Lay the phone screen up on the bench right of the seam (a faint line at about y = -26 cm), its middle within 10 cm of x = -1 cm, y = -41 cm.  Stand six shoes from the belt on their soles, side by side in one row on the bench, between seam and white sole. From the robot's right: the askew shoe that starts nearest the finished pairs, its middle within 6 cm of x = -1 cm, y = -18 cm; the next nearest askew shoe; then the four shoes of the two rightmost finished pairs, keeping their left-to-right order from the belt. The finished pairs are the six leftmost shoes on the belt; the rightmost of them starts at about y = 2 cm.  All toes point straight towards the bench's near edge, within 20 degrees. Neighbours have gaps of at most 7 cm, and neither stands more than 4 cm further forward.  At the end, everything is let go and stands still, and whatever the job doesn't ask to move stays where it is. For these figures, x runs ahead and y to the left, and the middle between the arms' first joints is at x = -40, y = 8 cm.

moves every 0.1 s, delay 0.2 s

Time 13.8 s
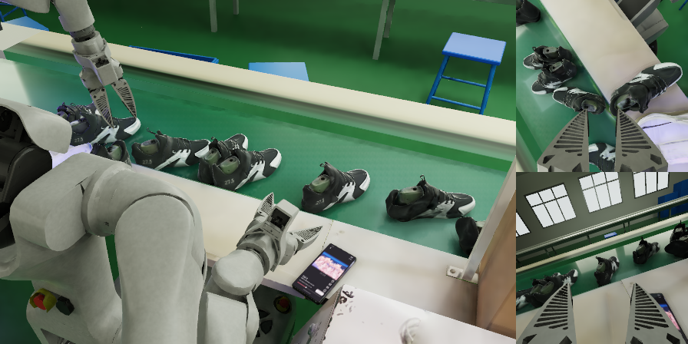C540 R520681427540535585582527450119e474636271 L405673508519598505423518439056e343553445

L510513517493459497500
L508518517492458499500
L506521516491459501500
L504524514491464503500
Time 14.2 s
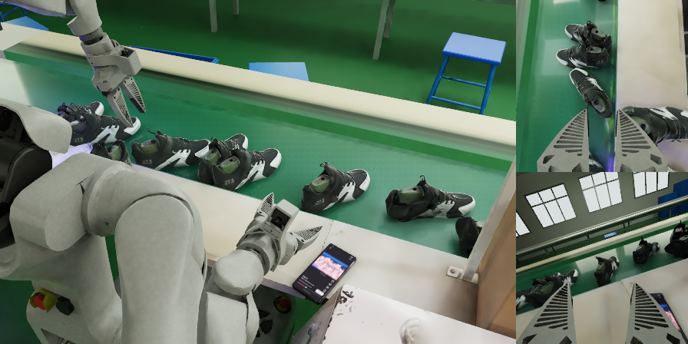C540 R520681427540535585582527450119e474636271 L413676514523597509474515405056e347555448

L503524512491468503500e530521522
L501519508494478503500e521518517
L496517503495486503500
L499508502498494501500
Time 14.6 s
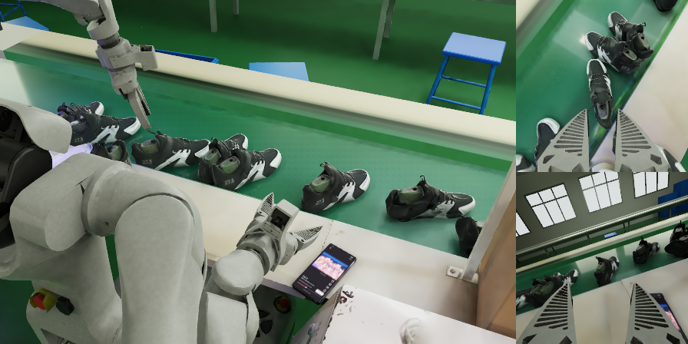C540 R520681427540535585582527450119e474636271 L417683520519598508522504403056e358560455

L499502501
hold
hold
hold
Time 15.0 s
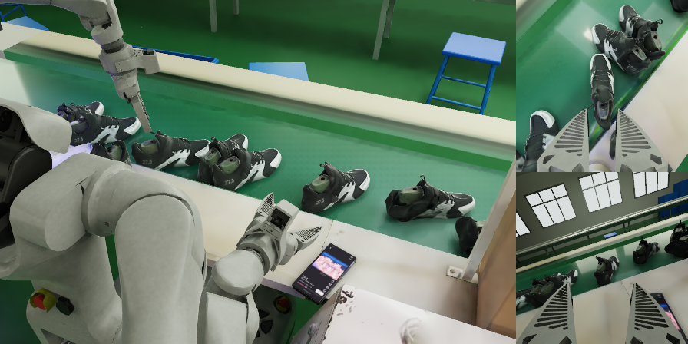C540 R520681427540535585582527450119e474636271 L417686520517598507530501405056e361563458

hold
L502507501
L503514501500501500500
L505527500
L508536501500502500500
L507535500
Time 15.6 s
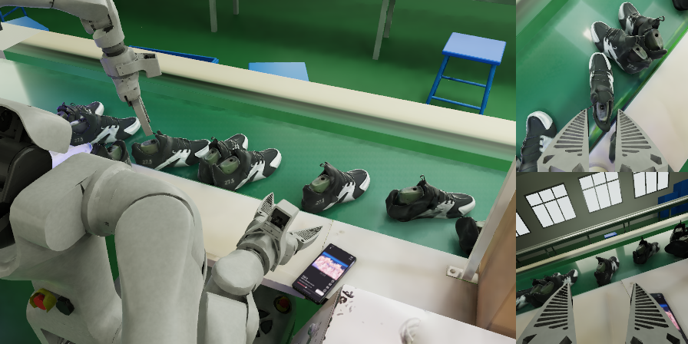C540 R520681427540535585582527450119e474636271 L417690520516598507530501405056e362564459

L506531500
L505520501
L503512500
L503505501500501500494
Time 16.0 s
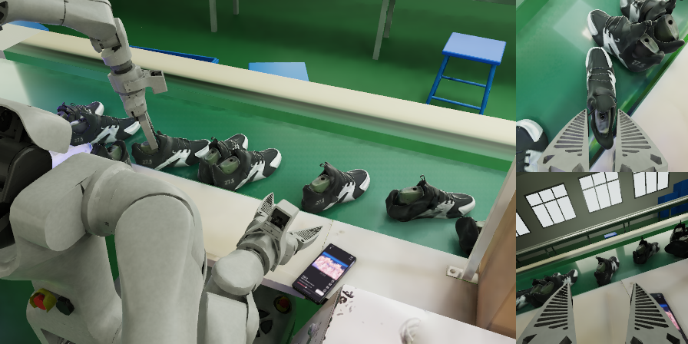C540 R520681427540535585582527450119e474636271 L419702521516598506529501404056e365570462

L502503501500501500494
L502501501500501500460
L501501501500500500461
L501501501500500500481e497503501
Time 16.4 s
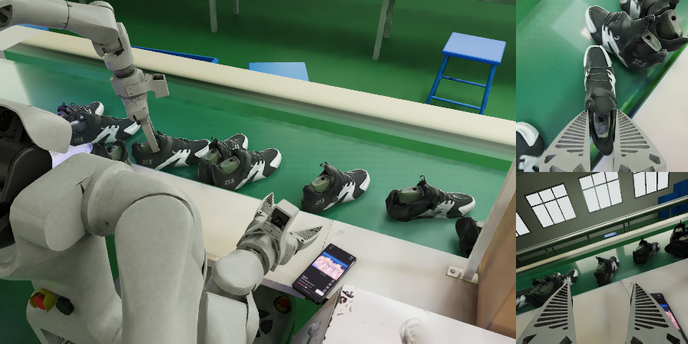C540 R520681427540535585582527450119e474636271 L420704521516599506528501404041e366572463

L501501500500500500483
L498501500500500500483
L497501500500500500483
L498499502
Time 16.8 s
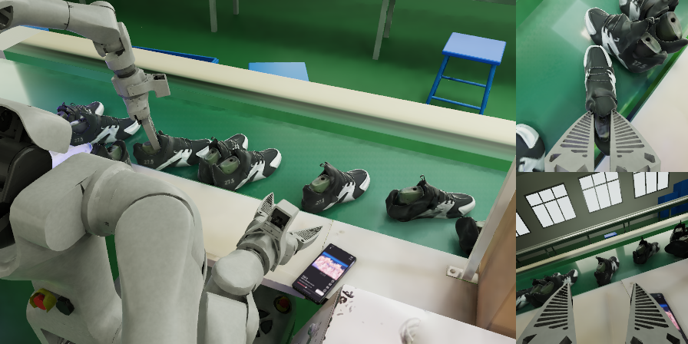C540 R520681427540535585582527450119e474636271 L421704521517598506528501404030e366573463

L498498504
L498493508
L500488513
L502479512
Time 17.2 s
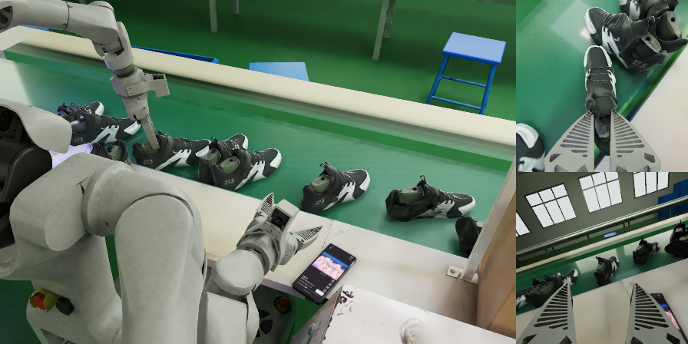C540 R520681427540535585582527450119e474636271 L420704521517598505528500404030e366573463

L503473510
L502475507
L501480505
L501488503
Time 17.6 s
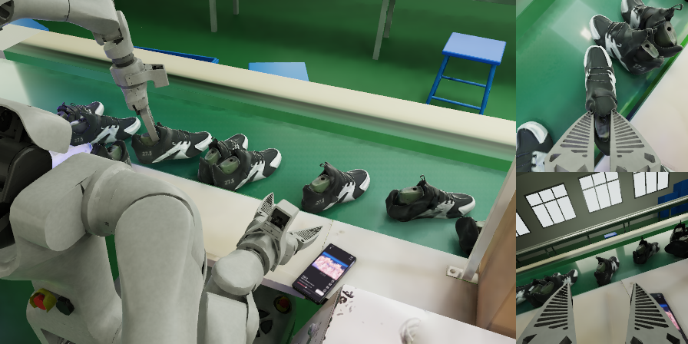C540 R520681427540535585582527450119e474636271 L420697524517598505528500404030e367570462

L501494503
L501497502
L501497502
L501497502
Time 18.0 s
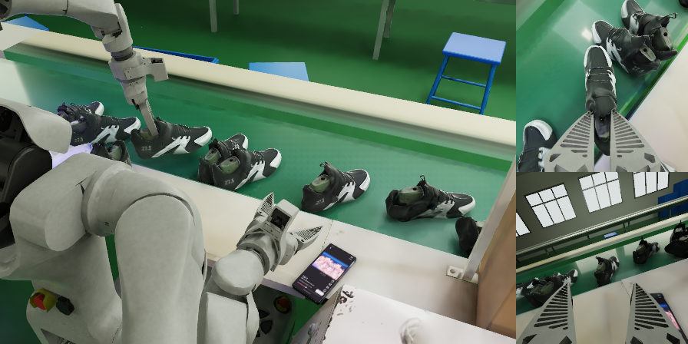C540 R520681427540535585582527450119e474636271 L420694525517598505528500404030e367568462

L501497502
L501498502
L500499501
hold
hold
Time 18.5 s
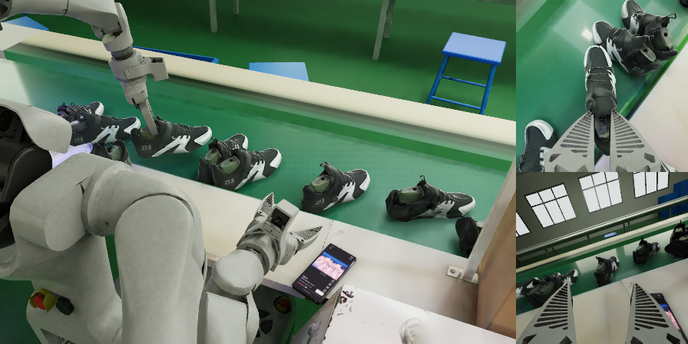C540 R520681427540535585582527450119e474636271 L420693525516598506528501404030e367568462

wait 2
L500493500
L499486500
L498470501
L497459501501502500490
L501448498503508500490
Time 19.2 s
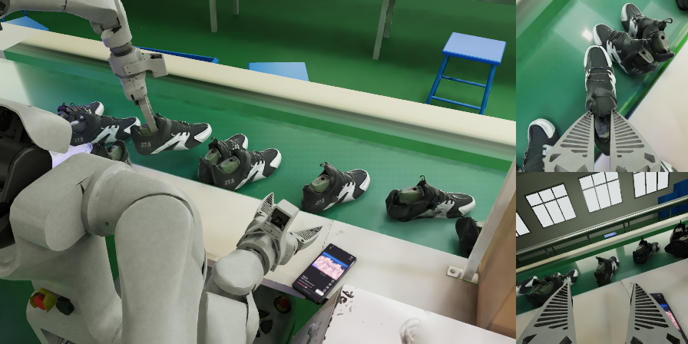C540 R520681427540535585582527450119e474636271 L420689525517598505528500404030e367566460

L504443493504512499490
L510450487506520498490e478477481
L512460484506526498490e476482483
L513477478504531499490
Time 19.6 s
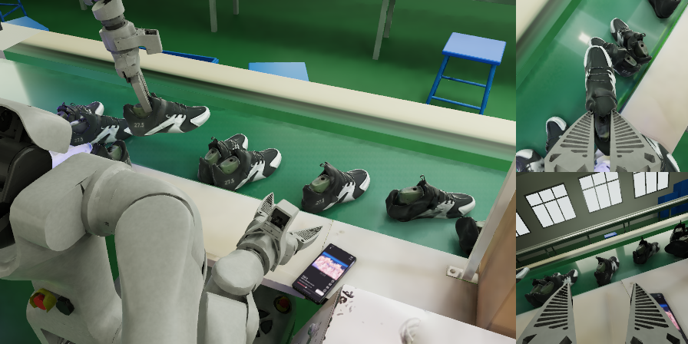C540 R520681427540535585582527450119e474636271 L419670523517598507515504401030e363557455

L512488479503533501490
L513495477502534501490
L512498478502534501490
L511500477502534502490
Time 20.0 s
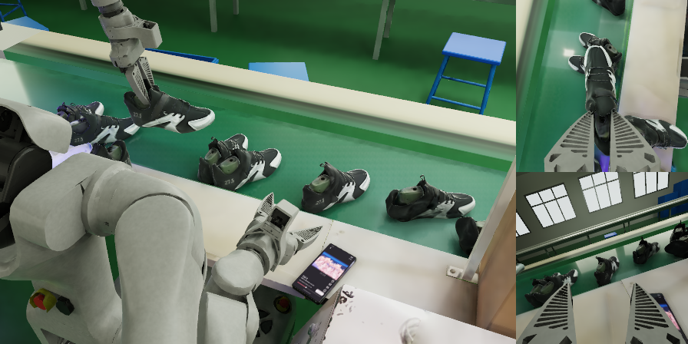C540 R520681427540535585582527450119e474636271 L424662516519598504472510405030e357552450

L510501477502534502490
L507505474501534502490
L503509473500534503490e510499501
L497513471499534504490e511499502
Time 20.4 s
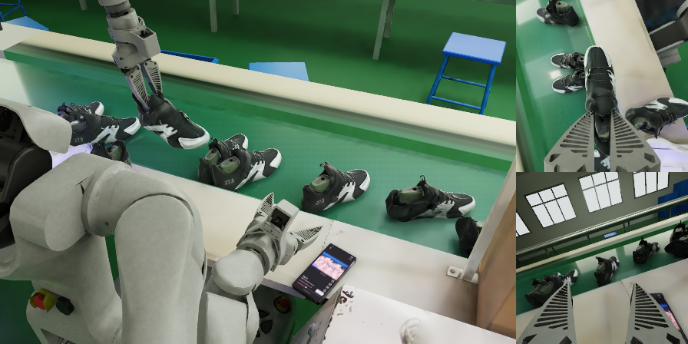C540 R520681427540535585582527450119e474636271 L427661508517599499430512429030e357553450

L493512472499534504490
L490515471498534503490
L489518470498534503490
L488524471497533503490e518502505
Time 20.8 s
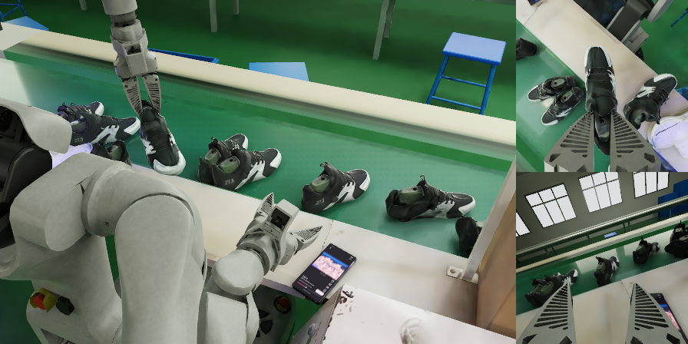C540 R520681427540535585582527450119e474636271 L425666498509599493405507471030e360553452

L487529471496533504490e524504506
L488531479496529504490
L491537482495524503490
L492538486496516502490
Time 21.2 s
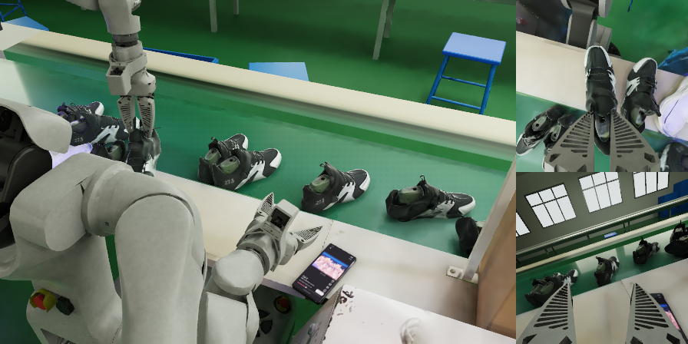C540 R520681427540535585582527450119e474636271 L421675488500599488401502516030e365556454

L495535488496510501490e516513508
L497525493497505501490e515508505
L498516496
L500510497
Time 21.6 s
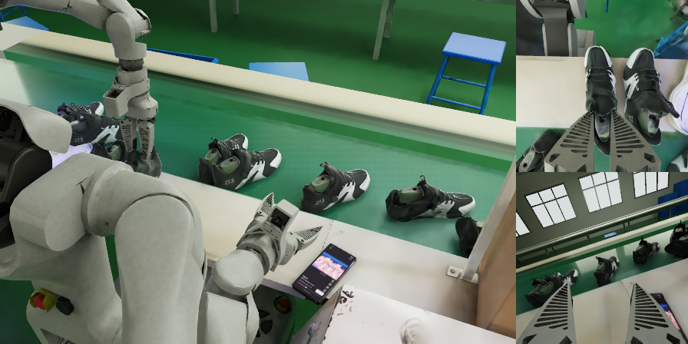C540 R520681427540535585582527450119e474636271 L418689485495599484407501536030e370562459

L500506497
L501503498
L500501499
hold
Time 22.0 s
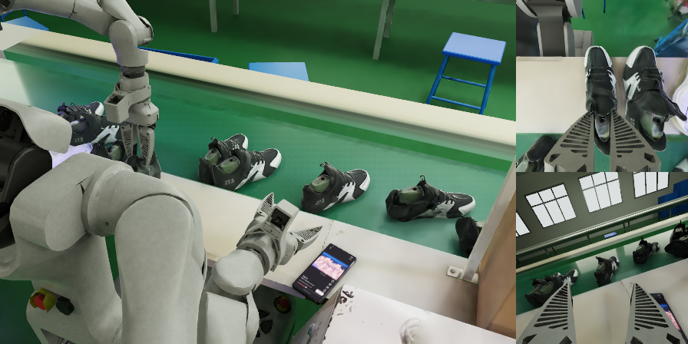C540 R520681427540535585582527450119e474636271 L418692484494598483407500537030e372564460

hold
L500501498
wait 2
L500500499500500500529
L500499499500500500529
L501494501500499500521
L502489504
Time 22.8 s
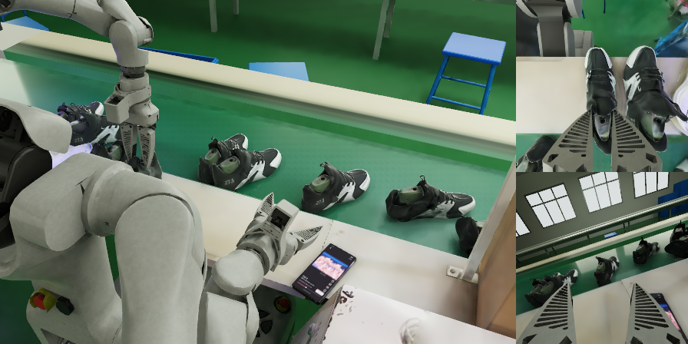C540 R520681427540535585582527450119e474636271 L418692484494598483407501538045e372564459

L503477510
L504467512501498500500
L508466515503489498500
L512468516505482496500e496472481
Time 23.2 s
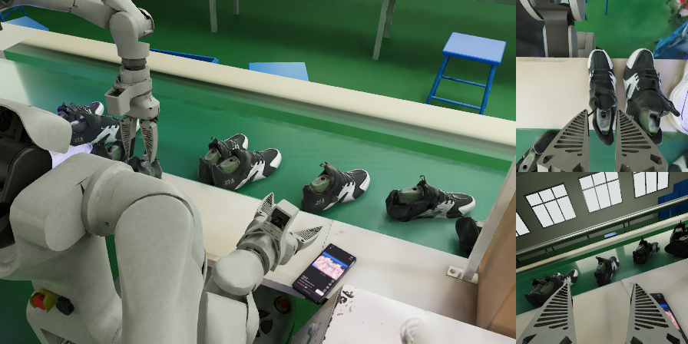C540 R520681427540535585582527450119e474636271 L420686485494598483407501536056e373561458

L517476516508471494500e487467477
L523481516510464493500
L522487515507459493500
L521490514505457492500
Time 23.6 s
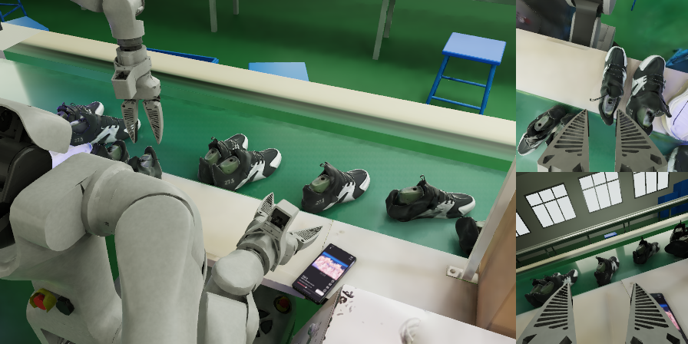C540 R520681427540535585582527450119e474636271 L425676490505599489400506504056e371552452

L519495514502457492500
L519496514500458493500
L518499514498458493500
L518500513498458493500e497501501
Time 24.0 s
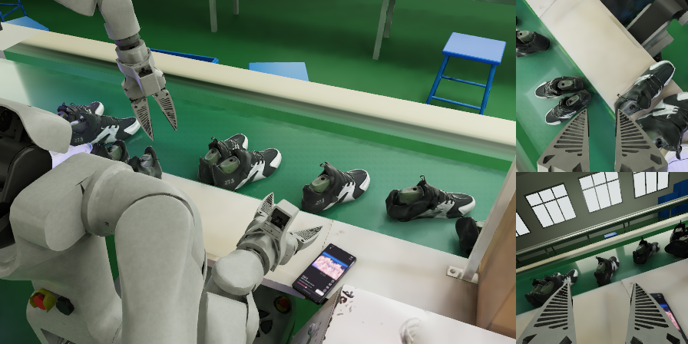C540 R520681427540535585582527450119e474636271 L435674495520598501418518446056e366545445

L516504513497458494500e501506506
L513509511495457495500
L514512510494458496500
L514513511493458496500
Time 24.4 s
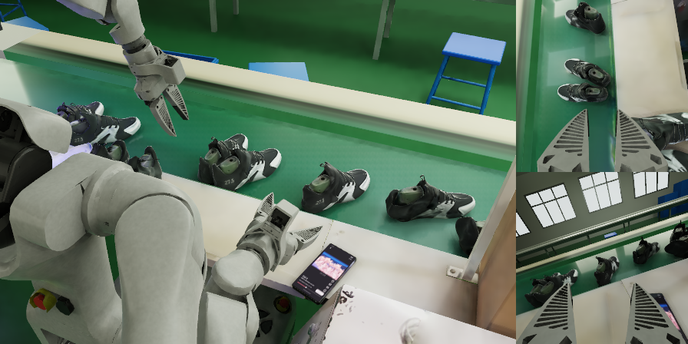C540 R520681427540535585582527450119e474636271 L445673499528595512468521408056e367545446

L514515512493458497500e519520518
L514515512494461497500e522520516
L505515506495476499500
L510513507495474500500
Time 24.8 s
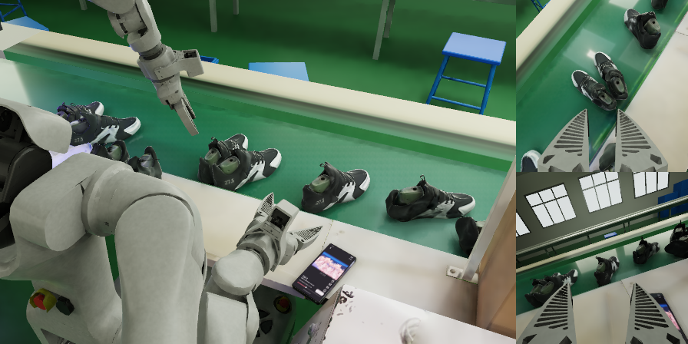C540 R520681427540535585582527450119e474636271 L454676504526594520529513405056e374550450

L517514509494466499500
L514512509497475500500
L512512509497477501500
L514514509495471500500e524524509
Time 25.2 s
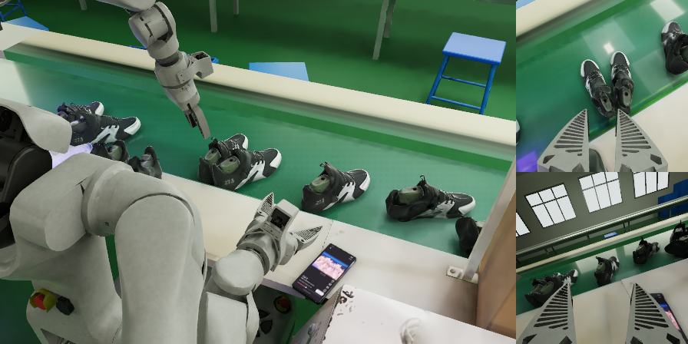C540 R520681427540535585582527450119e474636271 L459681506518596522564505424056e385555453

L513513509496477500500e515525511
L506513504497485500500
L503507502499493500500
L502503501
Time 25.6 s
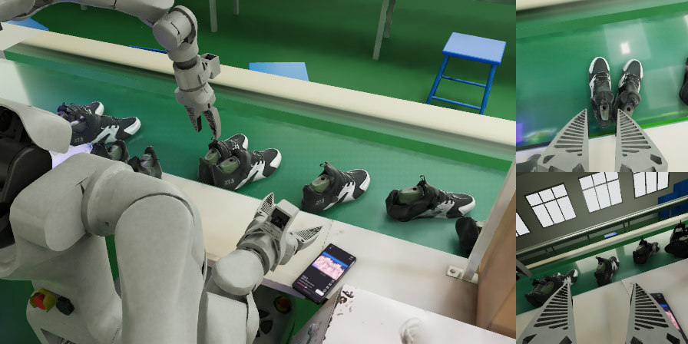C540 R520681427540535585582527450119e474636271 L464685509511597521586502449056e393562455

hold
hold
hold
L502507503
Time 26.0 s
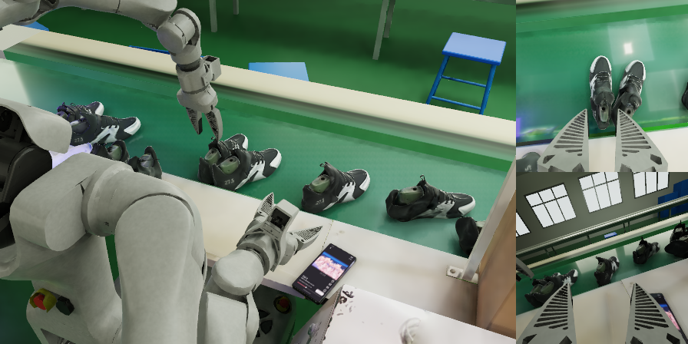C540 R520681427540535585582527450119e474636271 L464686509510597521588501452056e393564456

L504514504500498500500
L506526506500496500500
L506536507500496500500e506532513
L504536506e503533514
L499534504
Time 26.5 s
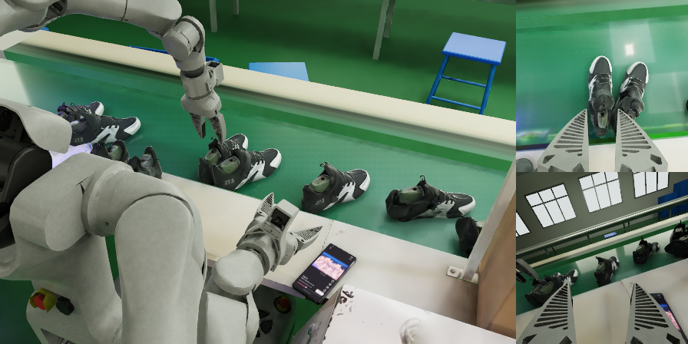C540 R520681427540535585582527450119e474636271 L467693511510597522589501455056e396568458

L499521503
L501511502
L501506502500499500495e498510504
L500504501500499500495e496509505
